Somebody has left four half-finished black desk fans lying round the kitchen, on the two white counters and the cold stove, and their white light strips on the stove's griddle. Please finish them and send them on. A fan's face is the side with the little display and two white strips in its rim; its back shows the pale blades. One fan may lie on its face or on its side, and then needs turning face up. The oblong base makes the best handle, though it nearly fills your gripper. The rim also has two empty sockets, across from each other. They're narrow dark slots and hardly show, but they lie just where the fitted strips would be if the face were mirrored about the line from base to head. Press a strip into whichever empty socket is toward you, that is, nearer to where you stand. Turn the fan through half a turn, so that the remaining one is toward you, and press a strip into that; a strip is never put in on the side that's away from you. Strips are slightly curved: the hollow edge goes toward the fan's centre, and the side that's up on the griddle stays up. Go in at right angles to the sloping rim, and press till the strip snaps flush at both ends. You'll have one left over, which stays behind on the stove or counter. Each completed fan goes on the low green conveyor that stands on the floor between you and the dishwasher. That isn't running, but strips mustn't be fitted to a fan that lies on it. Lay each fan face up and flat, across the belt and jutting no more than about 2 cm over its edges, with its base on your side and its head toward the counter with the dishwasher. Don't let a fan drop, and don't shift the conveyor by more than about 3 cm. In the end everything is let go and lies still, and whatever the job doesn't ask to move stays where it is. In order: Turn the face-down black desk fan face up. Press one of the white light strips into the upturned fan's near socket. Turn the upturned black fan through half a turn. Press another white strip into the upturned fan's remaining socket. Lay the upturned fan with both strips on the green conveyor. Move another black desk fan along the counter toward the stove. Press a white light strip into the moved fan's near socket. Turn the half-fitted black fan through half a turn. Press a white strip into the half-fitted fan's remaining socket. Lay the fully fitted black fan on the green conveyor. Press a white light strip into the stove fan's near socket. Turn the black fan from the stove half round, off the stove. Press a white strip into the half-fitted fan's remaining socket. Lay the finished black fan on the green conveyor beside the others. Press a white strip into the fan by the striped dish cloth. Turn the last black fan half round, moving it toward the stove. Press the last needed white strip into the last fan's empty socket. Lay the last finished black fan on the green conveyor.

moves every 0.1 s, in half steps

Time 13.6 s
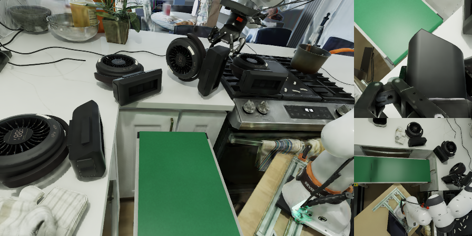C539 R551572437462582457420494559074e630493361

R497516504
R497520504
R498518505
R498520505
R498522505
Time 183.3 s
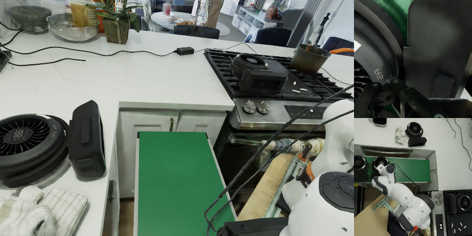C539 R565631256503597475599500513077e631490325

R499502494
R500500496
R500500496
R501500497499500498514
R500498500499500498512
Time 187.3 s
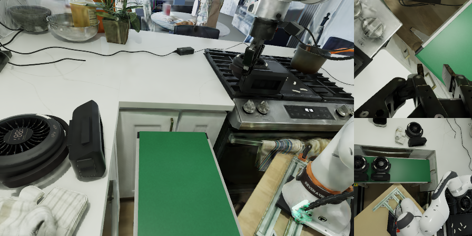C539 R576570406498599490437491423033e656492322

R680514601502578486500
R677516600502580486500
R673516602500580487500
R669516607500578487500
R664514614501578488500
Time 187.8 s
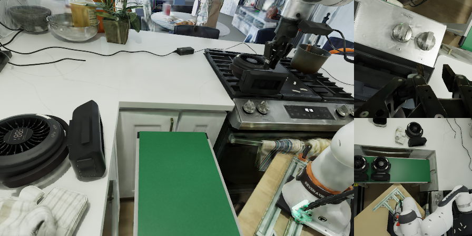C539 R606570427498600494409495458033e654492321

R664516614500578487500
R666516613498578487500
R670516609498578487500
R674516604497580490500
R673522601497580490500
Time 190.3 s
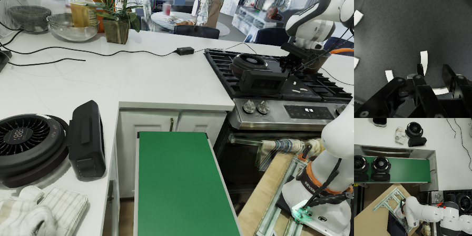C539 R672607497501600502439499579033e639504385

R511520478496508502500
R511518478495508503500
R511518477495508503500
R511518477495508503500
R511516478494508501500
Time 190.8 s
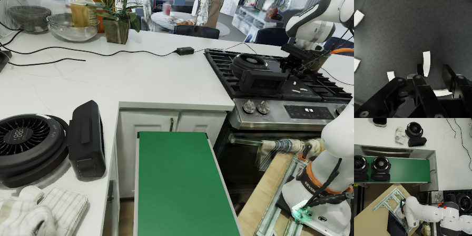C539 R673609496500600501440499580033e639504386

R507510483496506502500
R502504490
R497500495
R496496497
R496496497
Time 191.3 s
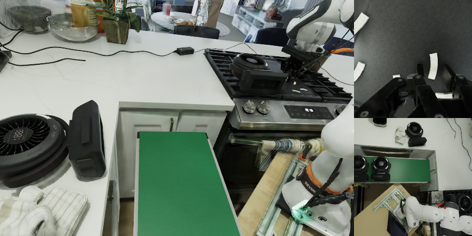C539 R674610495500600500442500581033e640504386

R496496497
R496496497
R496496497
R496496497
R496496497
R496496497
R496498497
R497498499
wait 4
R497506499
R495510498499502498500
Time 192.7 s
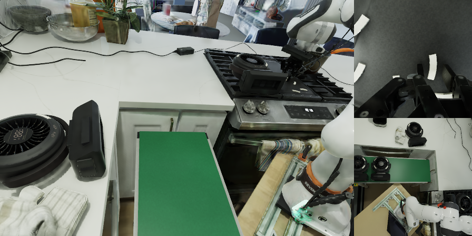C539 R673610494500600500442500581033e640504385

R496510500499502498492
R498510501499502498492
R502510504501502497487
R505512504501502497493
R505510504501502497491
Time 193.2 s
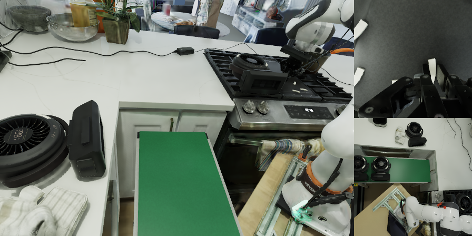C539 R672611494499600499442500581017e639504385

R506510504
R506510504501500497495
R506510504
R506510504501500497495
R506508504
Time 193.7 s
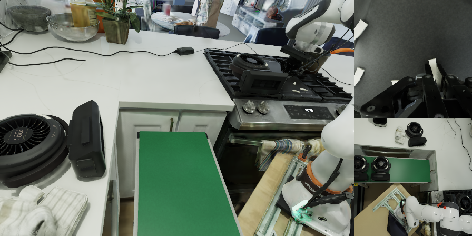C539 R672611494499600499442500581012e639504385

R506508504501500497494
R506508504501500497495
R506508504501500497489
R506508504501500497489
R506508504501500497489
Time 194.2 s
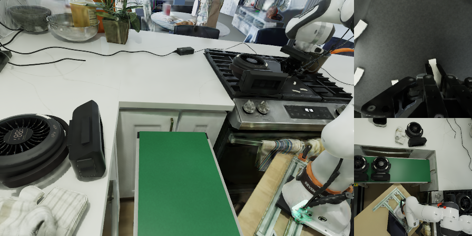C539 R672611494500600499442500581011e639503385

R506508504
R506508504
R506508504
R506508504
R506508504
R506508504
R506508504
R506488504
R506466504
R485428497504484495490
R463388490507468492490
R426354477509440487490
R394338460509418482490
R374338443509406478490
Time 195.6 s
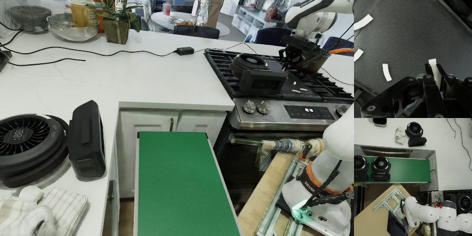C539 R662593495508600506422502563011e638498375

R370344434506400477490
R359382426504398473490
R354418422501398470490
R345456422499398467490
R339478423497398463490
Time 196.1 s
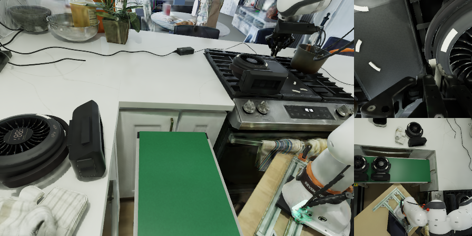C539 R632576484518597517402517506011e638491356

R338484430497400459490
R339482436497400459490
R342478441495404455490
R347474446492406454490
R405494468493430463490
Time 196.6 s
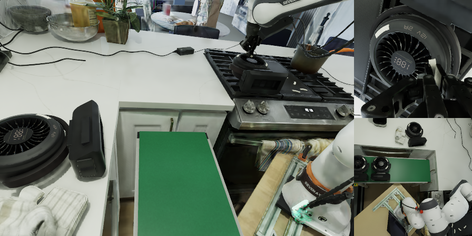C539 R597576472529591529423540450011e636490350

R460516491494454474490
R511526512496478484490
R532528527497488490490
R527516527499492494490
R520502526500494496490
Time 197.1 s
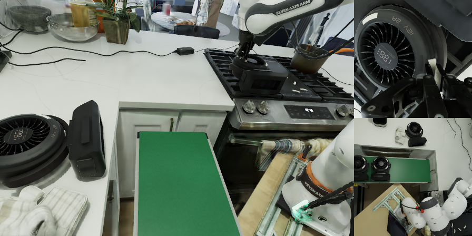C539 R594582470532590530433544440011e634490351

R515490521
R512484519
R512484519
R512484519
R511484517
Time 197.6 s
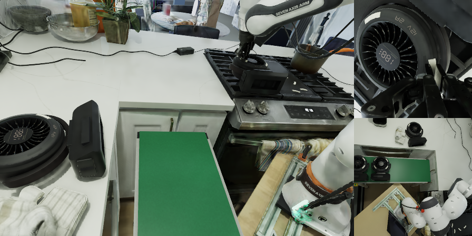C539 R596582471532590530435544439011e634490352

R506486512
R502490508
R499496503
hold
hold
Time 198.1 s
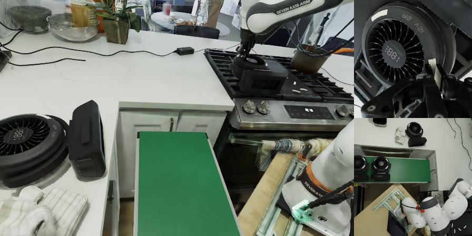C539 R596580473532589531435545438011e634490352

hold
R504506498
R505510497
R509514495502500499490
R512518496
R512520496
R510520497
R508520498
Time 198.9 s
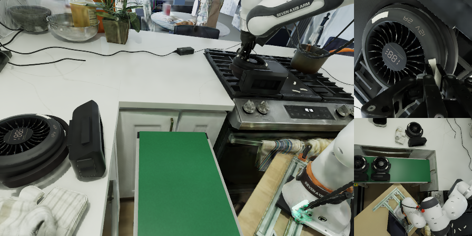C539 R598582473533589531436546438011e634490352

R506518499
R504516500
R502512499
R502510499
R501508497
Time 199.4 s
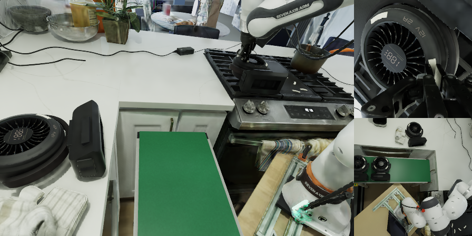C539 R598583473533589531436546438011e634490352

R501508497
R501508497
R501504497
hold
hold
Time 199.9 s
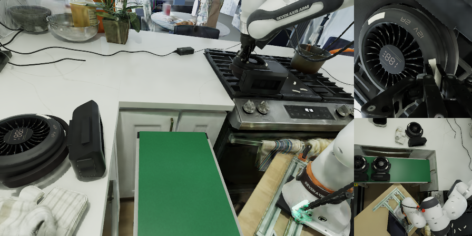C539 R598584473533589532436546439011e634490352

hold
hold
R502500499
R504504500502500499490
R505508502
R508512503
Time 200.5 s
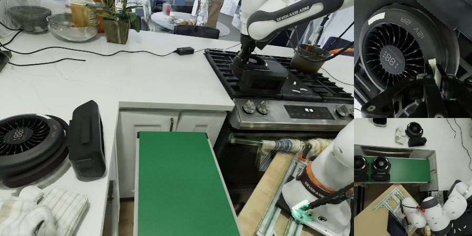C539 R598585473533589532435546439011e634490352

R506514504
R507514505
R507516505
R509518504
R509516504
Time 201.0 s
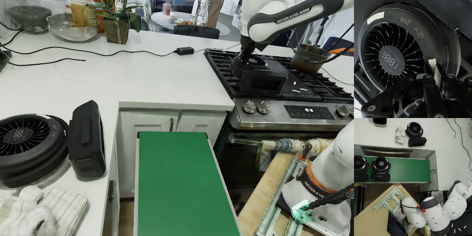C539 R599586474532589533436546439011e634490352

R509516504
R508516503
R508514503
R508514503
R508514503
R508514503
R505508502
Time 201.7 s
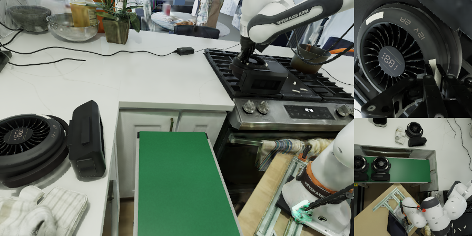C539 R599587474532589533436546439011e634490353

R505508502
R505508502
R505508502
R505514502
R505514502
R505514502
R505514502
R505514502
R505514502
R505514502
R505514502
R505514502
R508518503
R509524504
R509530504
R500500500500500500490
hold
R499498498
hold
R498496496
R497494495
R497494495
R497494495
R497494495
R497494495
R497494495
R497494495
R497496495
R497496495
R497496495
R497496495
R497496495
R497496495
R497496495
R497496495
R498496496
R498496496
R498496496
R498496496
hold
hold
hold
hold
hold
hold
R503502501
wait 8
R502506504
R504508503
R504512503
R500500500
hold
hold
hold
hold
hold
hold
hold
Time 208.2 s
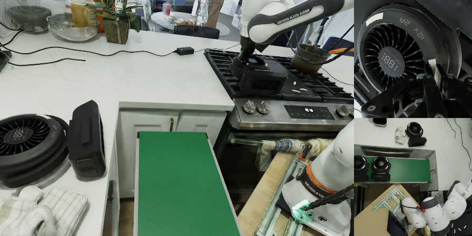C539 R599586473532589533436546439011e634490352

R500500500500500500514
R500502500500500500508
R500502500500500500508
hold
R492482493
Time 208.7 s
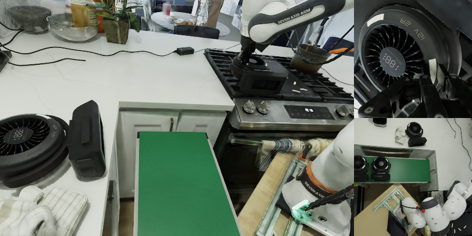C539 R599586473532589534435546440018e635490351

R484460486
R497442472482474500540
R499444471476466501540
R513440464463444503540
R516454474468450503540
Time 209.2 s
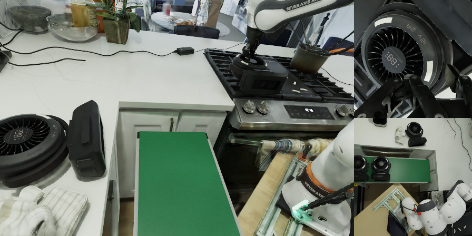C539 R600578468527592528445538426045e639489346

R536472461461434507540
R533486463467438506538
R548498449460424509529
R541502452467432510519
R551504438463420516510
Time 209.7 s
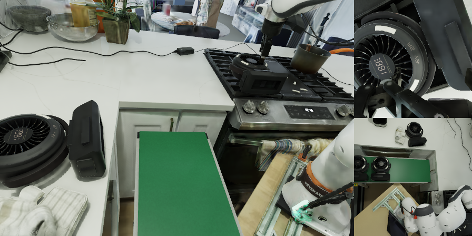C539 R610575460514598514477517404089e646489341

R537502450474434515500
R548500440471422522500
R532500452478438518500
R516516469485456514500
R500534487493474508500
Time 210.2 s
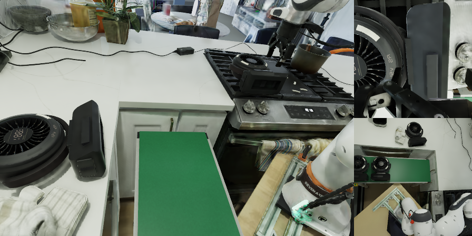C539 R619576451502600502510501401089e653490337

R488534495497484504500
R484524504499488503500
R484512513502492504500
R487504518505494504500
R489502519505494504500
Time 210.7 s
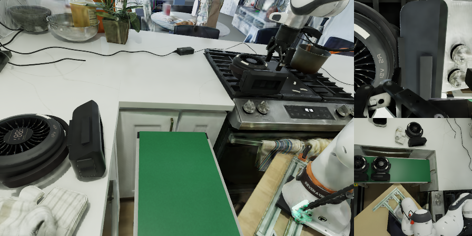C539 R619579449501600500514499401089e653490337

R489502519504494503500
R491504513
R494504510
R496504509
R498502505
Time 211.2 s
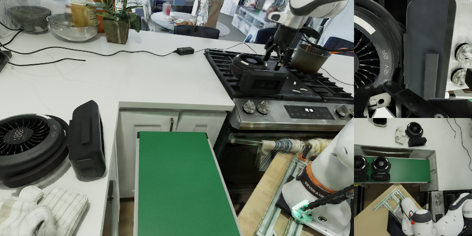C539 R618579451500600501517501401089e653490337

R500500504
hold
R501496502
R501496502
R501496502
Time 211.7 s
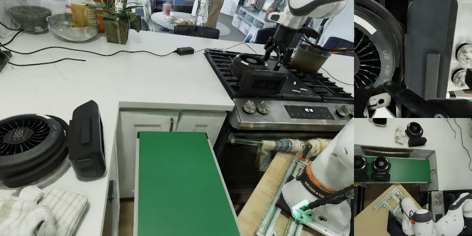C539 R618580451500600501517501401089e653490338

hold
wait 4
R502510499
R501522502
R501534502
R499546503
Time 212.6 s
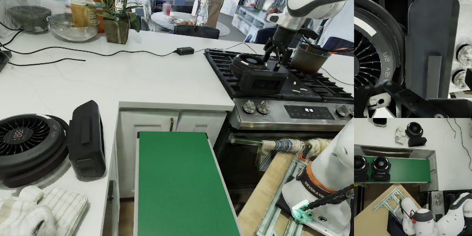C539 R618581452501600500516500401089e652489339

R498550501
R497550499
R499542498
R498534496
R498530496
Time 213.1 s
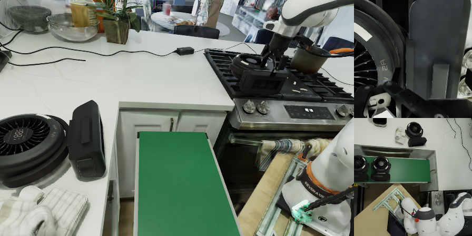C539 R618588452502600500516499401089e650489342

R496528497
R496524497
R496524497
R496526497
R496522497
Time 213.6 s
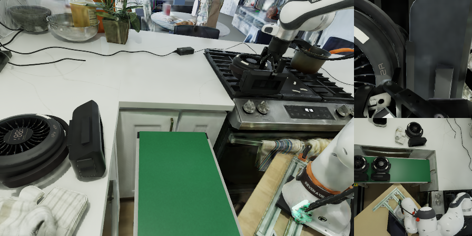C539 R618592452502600500516499401089e649489342

R497516495
R497512495
R495508496
R495506496
R495506496
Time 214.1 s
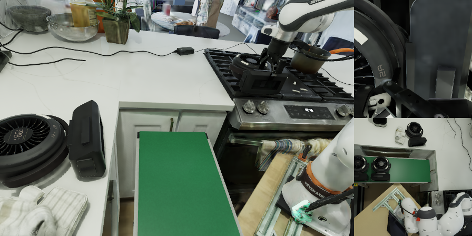C539 R618592452502600500516500401089e649489343

R497506495
R497506495
R497506495
R497506495
R497504495
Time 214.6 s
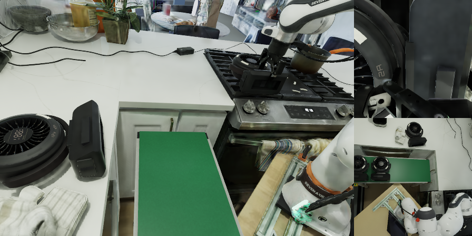C539 R618593452501600501517501401089e650489342

R498502496
R500498500499502503460
R501494502501502502460
R504492503501502502460
R504500498497500499460
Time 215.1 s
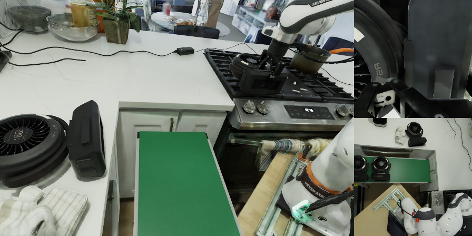C539 R617593452499600502516502401077e650489342

R503500501497500499460
R503500501497500499460
R503476501
R501450502497502499490
R469436514497530499490
R435424526500560500490
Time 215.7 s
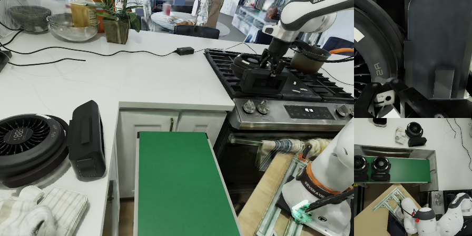C539 R617591451499600499510499401077e649489342

R398424546502588499490
R372430557503602496490
R361444562500610496490
R359454567500614496490
R360464569500618496490
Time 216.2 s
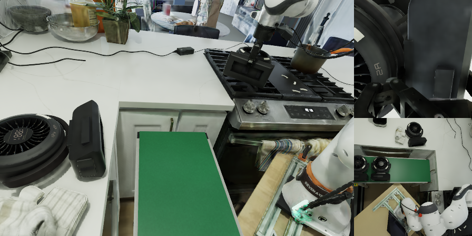C539 R595583457498600500450499414077e641490349

R363470570500618496490
R363474570500618496490
R362476568498618496490
R362478568498620496490
R359480567498620496490
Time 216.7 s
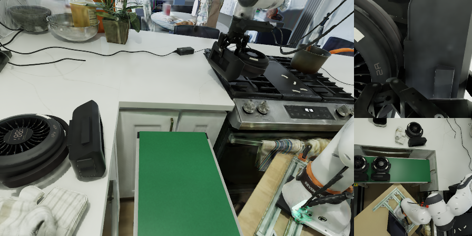C539 R570582467498600500405498470077e626494361

R359480567498618496490
R358482566497618495490
R358482566497618495490
R358484566499618494490
R368500563499620494490
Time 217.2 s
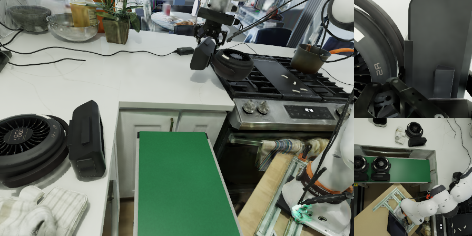C539 R548581475497600499406498534077e612502372

R380514559499620494490
R412550547499608494490
R440576537499594494490
R470576524499564494490
R485562519501538497490
